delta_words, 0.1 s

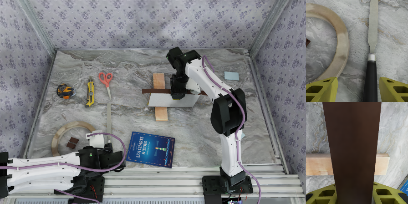R 100 845 520, -12 99 1, 4 2 -100, 22. L -217 883 282, -14 75 65, 98 1 20, 44. Camera 971, 0 87 49, 100 0 0

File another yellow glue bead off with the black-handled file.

R down 4 tipnear 1 tipright 1 close 22 L right 13 away 7 tipaway 7 cw 1 tipright 1 open 1
